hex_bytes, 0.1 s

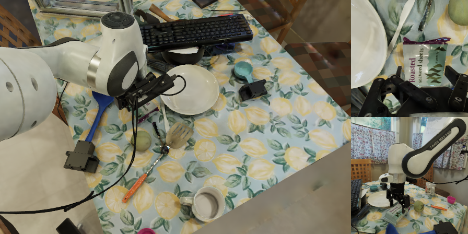R -122 671 392, 0 100 0, -79 0 -61, 83. Camera 717, 0 89 45, 100 0 0

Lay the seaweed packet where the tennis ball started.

800800800800800800000
